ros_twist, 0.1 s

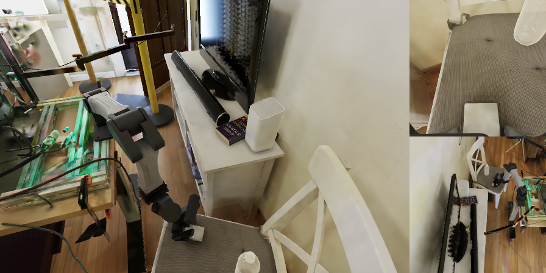R 223 -372 177, 65 -35 -67, -48 -88 0, 67. Camera 161 -714 978, 23 70 -68, 95 -31 0

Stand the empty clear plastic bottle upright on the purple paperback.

twist: {linear: {x: 0.006, y: -0.042, z: 0.099}, angular: {x: -0.04, y: 0.01, z: -0.04}}
gripper: {position: 0.065}
